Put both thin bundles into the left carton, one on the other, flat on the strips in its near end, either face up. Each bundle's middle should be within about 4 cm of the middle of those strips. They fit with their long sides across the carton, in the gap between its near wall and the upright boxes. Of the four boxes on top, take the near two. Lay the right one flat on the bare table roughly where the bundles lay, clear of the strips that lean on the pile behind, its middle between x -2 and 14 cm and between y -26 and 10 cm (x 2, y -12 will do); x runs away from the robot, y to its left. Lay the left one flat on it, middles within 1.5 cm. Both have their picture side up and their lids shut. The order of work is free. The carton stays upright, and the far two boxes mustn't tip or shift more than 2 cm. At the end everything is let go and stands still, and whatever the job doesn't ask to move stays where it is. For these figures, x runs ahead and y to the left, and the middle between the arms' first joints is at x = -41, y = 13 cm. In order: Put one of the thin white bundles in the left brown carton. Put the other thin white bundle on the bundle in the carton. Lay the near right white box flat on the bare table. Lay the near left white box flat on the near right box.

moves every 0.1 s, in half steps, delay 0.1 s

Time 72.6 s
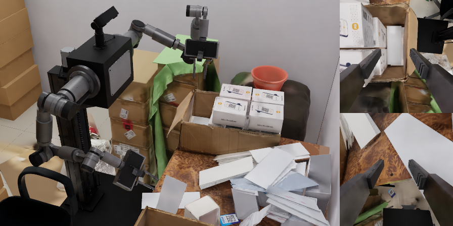C534 R486818577578562504464550421040e364791602 L538745688493596474403500526047e534729740

R473498497515506488500
R473498497517506488500
R478500497516504492500
R475502496516506490500
R473502497517506488500
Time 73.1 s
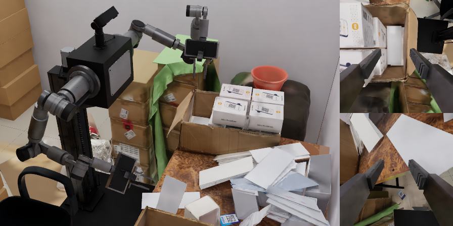C534 R480817576584553508466565431040e352785602 L538745688493596474403500526047e534729740

R471504498519506489500
R484500497512504491500
R484506497514506491500
R480510497521508486500
R478512497521506488500
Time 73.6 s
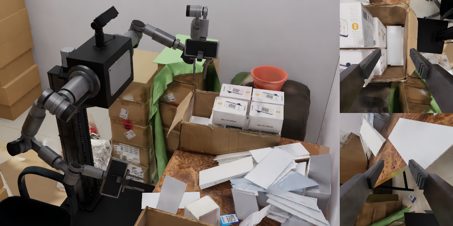C534 R474818575590542511470577444040e344779603 L538745688493596474403500526047e534729740

R482514498521506488500
R485518499522508485500
R487518498521508486500
R489520498522508485500
R490522497524508485500
